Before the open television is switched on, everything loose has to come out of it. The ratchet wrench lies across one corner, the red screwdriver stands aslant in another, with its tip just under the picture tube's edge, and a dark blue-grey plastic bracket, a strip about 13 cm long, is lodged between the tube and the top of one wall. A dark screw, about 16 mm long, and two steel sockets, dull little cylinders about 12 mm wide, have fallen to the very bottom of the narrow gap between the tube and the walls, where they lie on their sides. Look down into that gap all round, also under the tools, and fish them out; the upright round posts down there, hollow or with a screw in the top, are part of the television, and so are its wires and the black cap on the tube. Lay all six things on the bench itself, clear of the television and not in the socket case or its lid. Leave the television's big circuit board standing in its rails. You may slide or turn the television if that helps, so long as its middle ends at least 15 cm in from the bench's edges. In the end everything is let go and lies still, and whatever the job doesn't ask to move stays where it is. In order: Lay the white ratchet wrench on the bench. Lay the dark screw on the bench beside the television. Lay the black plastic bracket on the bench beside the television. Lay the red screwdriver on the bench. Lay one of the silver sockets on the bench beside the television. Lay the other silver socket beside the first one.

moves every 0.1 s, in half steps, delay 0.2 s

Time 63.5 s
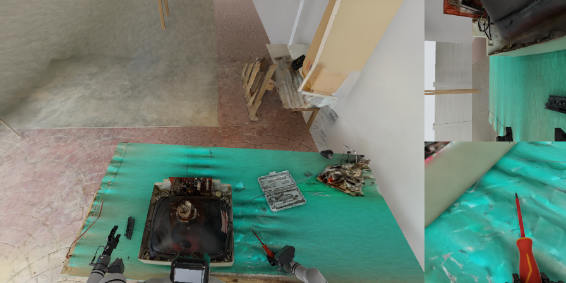C549 R585823324469582548584500555030e595728240 L381796345503533594499594467061e387728233

R499512506
R499510506
R499504506500500502515
R499498506500500502515
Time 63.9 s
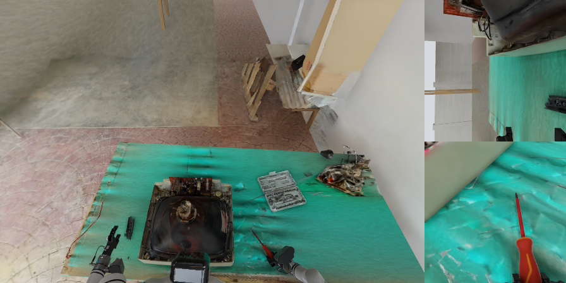C549 R585825324469582547584500555030e594729241 L381796345503533594499594467061e387728233

R499496506502500500512
R501496504
R502498502
hold
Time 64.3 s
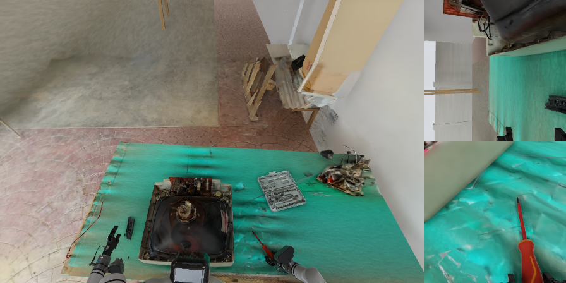C549 R585826324468582547583501555043e594730242 L381796345503533594499594467061e387728233

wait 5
R503468494
R506438489
R497442493496488491500
R482458501489476482500
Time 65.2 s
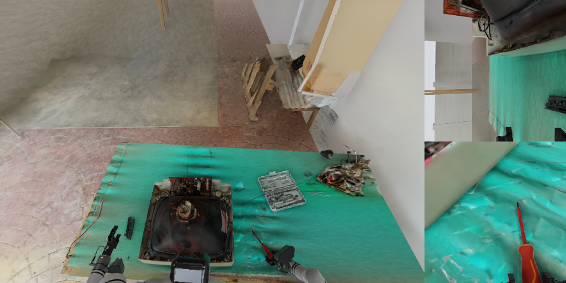C549 R585821324468581548584500555043e595727241 L381796345503533594499594467061e387728233

R467466516490470478493
R463468526492470478493
R458470527490468478492
R460468527490468478495
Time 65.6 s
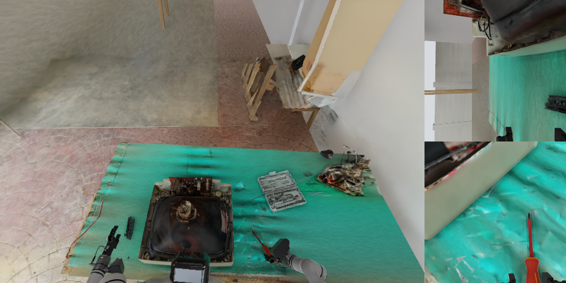C549 R578811326471588537573496568037e602717247 L381796345503533594499594467061e387728233

R462466528492468478493
R461466525490468478495
R458464527490468478493
R458462529492468478495e489494596
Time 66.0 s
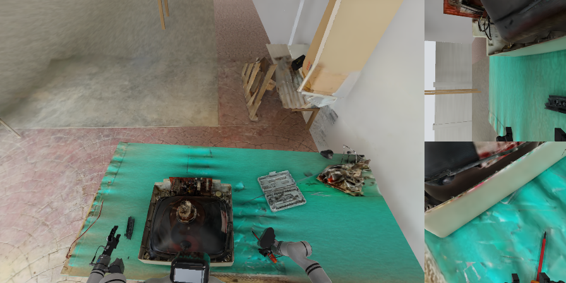C549 R569805330478595523556493583029e605712263 L381796345503533594499594467061e387728233

R458464527492470478500e480496596
R454464528491470480500
R454464528491470480500
R454464528491472480500
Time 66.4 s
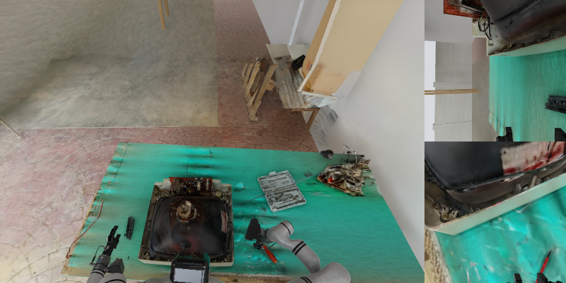C549 R562799335488598514538492592025e602710280 L381796345503533594499594467061e387728233

R459470523491476484500
R466474520492480486500
R482486509497488491500
R493496503
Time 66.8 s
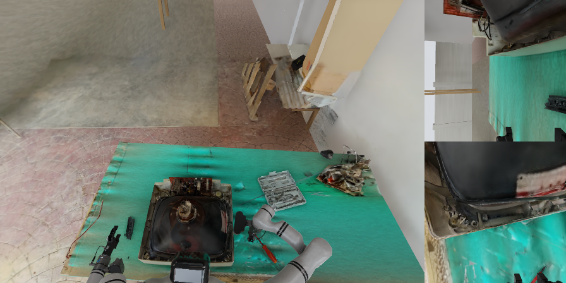C549 R554793339498600506520495598025e594707298 L381796345503533594499594467061e387728233

hold
hold
hold
hold
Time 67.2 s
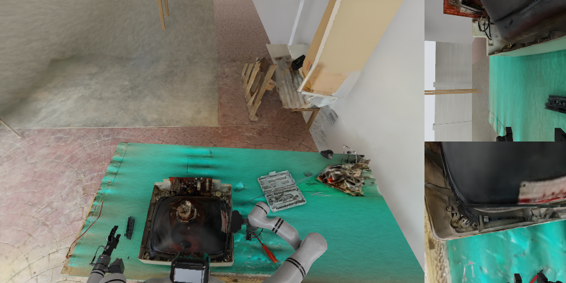C549 R552792340500600505516495598025e591707302 L381796345503533594499594467061e387728233

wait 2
R477498490500498500500
R453498477500494500500
R434498472502490500500
R436498472504492499500
R445498478502492500500
R454500484502492500500
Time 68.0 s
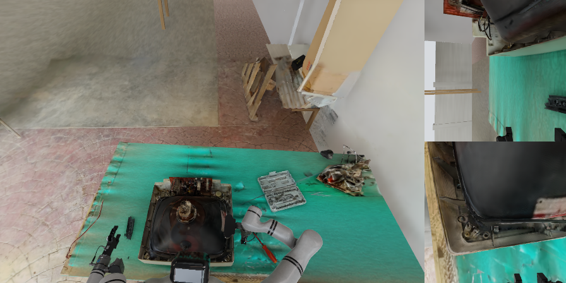C549 R542791334501600507514493599025e588708305 L381796345503533594499594467061e387728233

R462504485502494500500
R466504486500494500500
R473504491
R482502497502496500500
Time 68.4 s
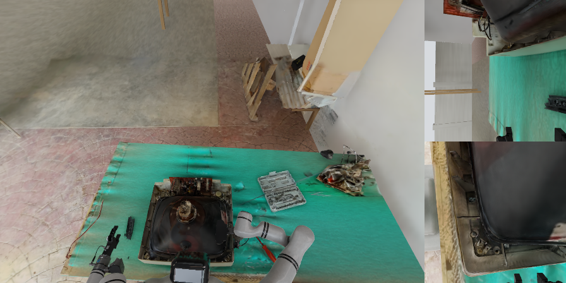C549 R534792331501600507510493599025e584710308 L381796345503533594499594467061e387728233

R489506496
R491510496
R489512496500496500500
R489512496
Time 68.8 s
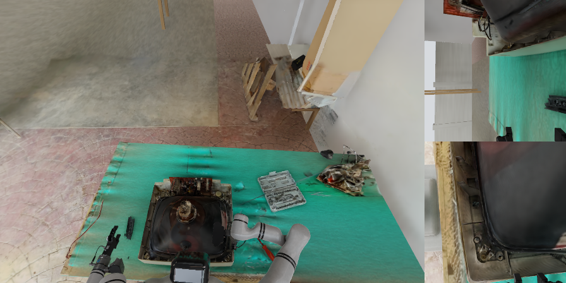C549 R532793330501600508508492599025e582711310 L381796345503533594499594467061e387728233

R487512496
R486510497502498502500
R490506498
R496502499
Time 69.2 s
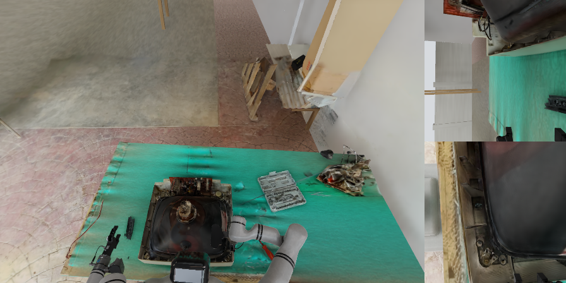C549 R530796329501600509507491599025e580713310 L381796345503533594499594467061e387728233

hold
hold
R498524500
R496548501
R496558499498500500495
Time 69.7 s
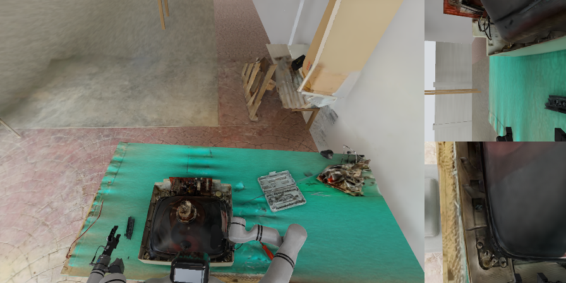C549 R529797330500600509506491599025e580715310 L381796345503533594499594467061e387728233

R494554501500500500495
R496550499
R496546497
R496542497
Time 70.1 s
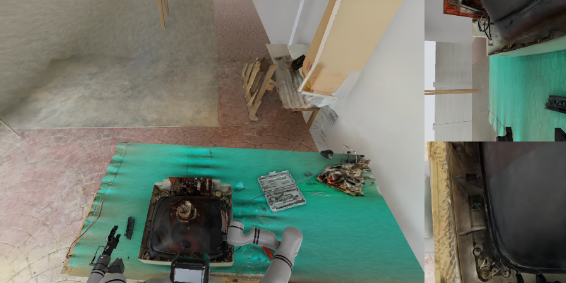C549 R529809330501600509506491599021e579720308 L381796345503533594499594467061e387728233

R496536497
R498526500
R498522500
R498520500
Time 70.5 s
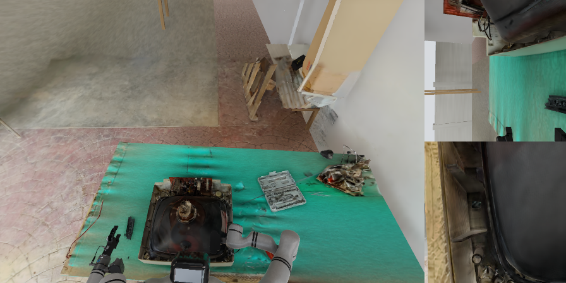C549 R529816329501600509506491599021e578724306 L381796345503533594499594467061e387728233

R498516498
R498514500
R498516500
R498516500
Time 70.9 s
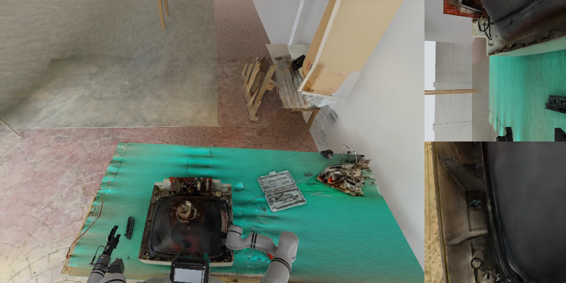C549 R529819329501600509507491599021e578726305 L381796345503533594499594467061e387728233

R498512500
R498508500500498500493
R500508500500498500493
R500504500498500500482
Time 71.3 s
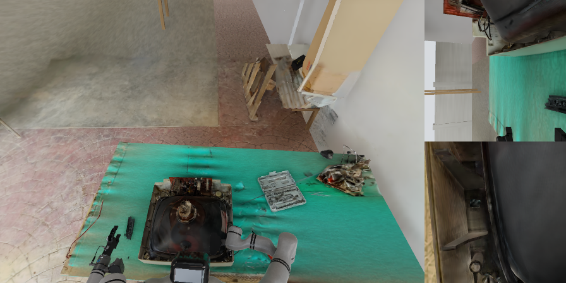C549 R529822330501600509506491599020e577728305 L381796345503533594499594467061e387728233

R500502500498500500485
R498500500500500500490e499508494
R498500500500500500490e501508494
R496500499500500502490
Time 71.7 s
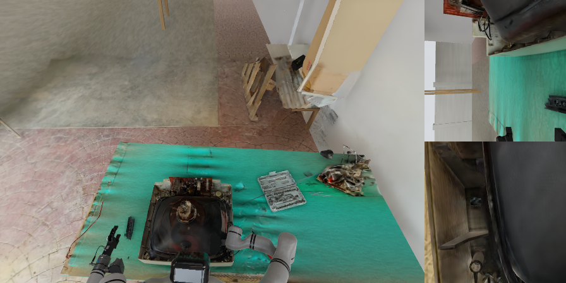C549 R529823330501600508506491599011e577728305 L381796345503533594499594467061e387728233

hold
hold
hold
hold
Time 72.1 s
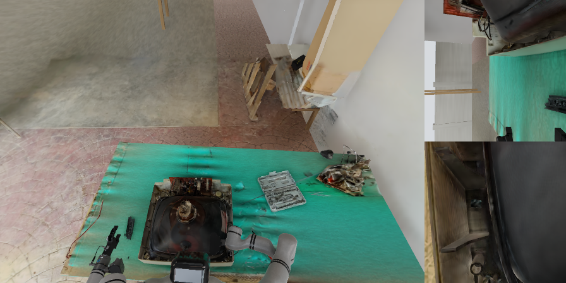C549 R529823329500600508506492599011e577729304 L381796345503533594499594467061e387728233

R502484500
R502470500
R500454502
R499442504
R501422504
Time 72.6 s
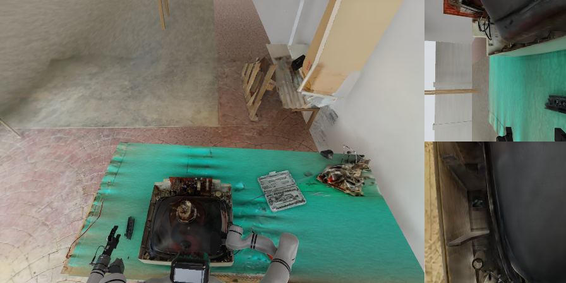C549 R529818329500600508506492599011e578727305 L381796345503533594499594467061e387728233

R504406503
R503398505
R506394503
R527436497500486498490e521468496
